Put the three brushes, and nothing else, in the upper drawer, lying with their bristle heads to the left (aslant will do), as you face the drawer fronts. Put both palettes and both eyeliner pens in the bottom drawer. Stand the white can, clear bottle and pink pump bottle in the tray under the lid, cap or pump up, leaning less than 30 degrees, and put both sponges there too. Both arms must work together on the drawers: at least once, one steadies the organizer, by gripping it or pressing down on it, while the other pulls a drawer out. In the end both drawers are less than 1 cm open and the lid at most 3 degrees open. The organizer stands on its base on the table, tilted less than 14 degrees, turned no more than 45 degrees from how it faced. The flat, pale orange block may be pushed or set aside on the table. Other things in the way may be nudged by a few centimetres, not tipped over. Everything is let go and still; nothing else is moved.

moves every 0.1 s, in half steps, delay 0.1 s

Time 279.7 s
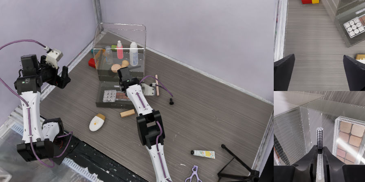C557 R495791444526581553493556418009 L416738427542554573587500450080

R514532503 L508498505504504495500
R513534502 L508500505504504495500
R512532500 L508498505504504495500
R510526501 L506500506502504496500
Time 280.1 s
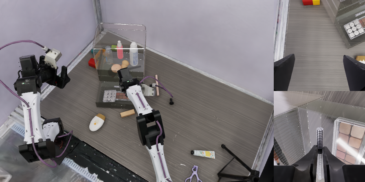C557 R495792444526581553493556418009 L416738427543553573586499450080

R508520502 L506500506
R508514502 L502498503
R504508500
hold
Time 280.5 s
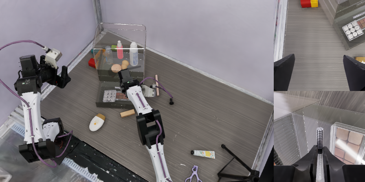C557 R496795444527581552493556417009 L417737428545552573585499448080

hold
hold
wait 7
R500496500500500500514
R500496500500500500509
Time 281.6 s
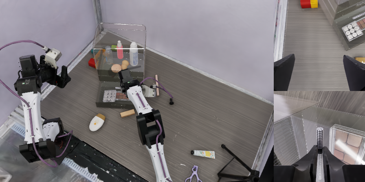C557 R496795444527581552493556417010 L417737428545551573585499448080

R500496500500500500507
R498496501
R499496503
R499496503
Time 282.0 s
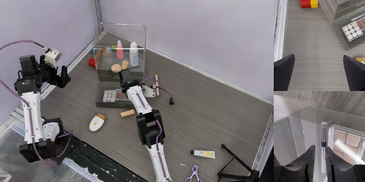C557 R496795444528581551493555417018 L417737428545551573585499448080

R499496503
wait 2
R499482491
R497464480
R501438467
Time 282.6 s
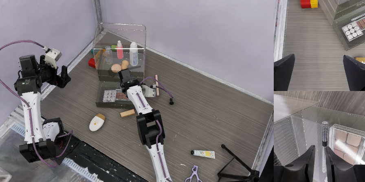C557 R496795444528581551493555417018 L417737428545551573585499448080

R503410456
R522392451498488492519
R540384454493476485519
R556406461487466475513
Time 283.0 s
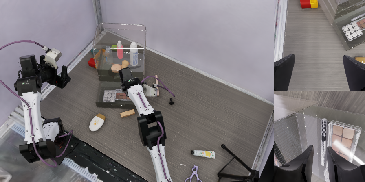C557 R498785439528581551497554416035 L417737428545551573585498448080

R569436463483460468500
R575458473481456465500
R571460478484454465500
R558458483486448466500
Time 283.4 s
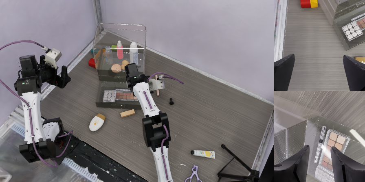C557 R508781437531582548519545413036 L417737427545552573585498448080

R548456490490446469500
R540464497493444469500
R537472503497442472500
R531480509498442473500
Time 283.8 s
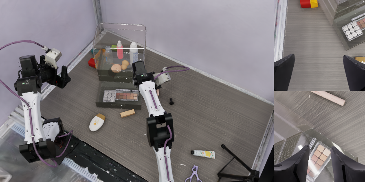C557 R516779436533580550545533417036 L417737427545552573585499448080

R527482517500440477500
R520480525504440479500
R517482527506438480500
R513486529507438481500
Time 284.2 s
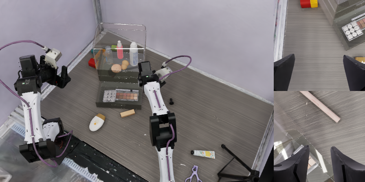C557 R522782438530579554568522430036 L417737427545552573585499448080

R512486530510436482500
R509484537513436483500
R508484540515436482500
R506482541516436483500
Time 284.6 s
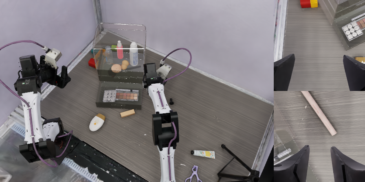C557 R525786441523577559586513450036 L417737427545552573585499448080

R504486542517436482500
R500488531514450489500
R499492529515454491500
R496494528514456492500
